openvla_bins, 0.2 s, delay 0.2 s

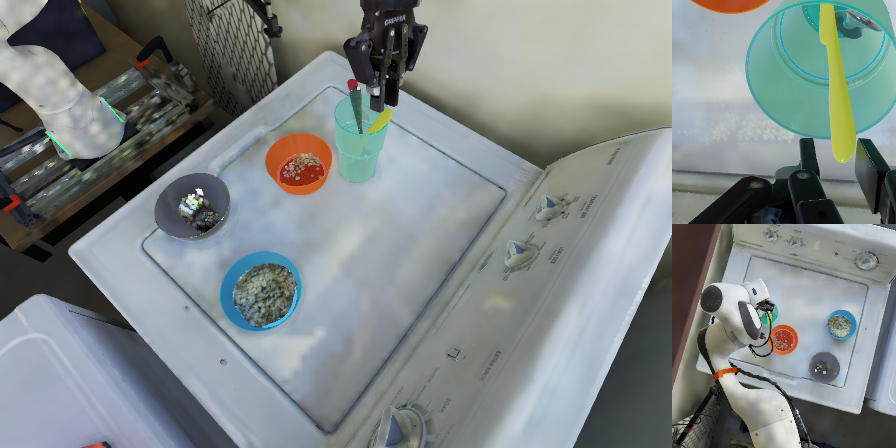R 69 -177 492, 3 76 65, 74 -45 50, 27. Camera 544, -1 -45 -89

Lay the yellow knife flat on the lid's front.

128 128 128 128 128 128 75
